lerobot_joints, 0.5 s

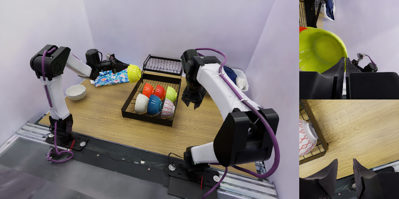R joints 24 62 66 -69 21 38, 211 -252 194, 50 -16 -85, -32 -95 -1, 29. L joints -2 102 51 52 54 -94, 417 133 224, 56 -83 0, 4 3 100, 4. Camera -330 -207 652, 74 20 -65, 27 -96 0
{"right_j1.pos": 24.1, "right_j2.pos": 62.0, "right_j3.pos": 65.7, "right_j4.pos": -68.6, "right_j5.pos": 21.4, "right_j6.pos": 38.3, "right_grip.pos": 34, "left_j1.pos": -1.8, "left_j2.pos": 102.2, "left_j3.pos": 51.4, "left_j4.pos": 51.8, "left_j5.pos": 53.8, "left_j6.pos": -94.0, "left_grip.pos": 5}

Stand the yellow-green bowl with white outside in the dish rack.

{"right_j1.pos": 24.1, "right_j2.pos": 62.0, "right_j3.pos": 65.7, "right_j4.pos": -68.6, "right_j5.pos": 21.4, "right_j6.pos": 38.3, "right_grip.pos": 36, "left_j1.pos": -2.8, "left_j2.pos": 106.8, "left_j3.pos": 51.0, "left_j4.pos": 59.7, "left_j5.pos": 55.7, "left_j6.pos": -94.8, "left_grip.pos": 0}
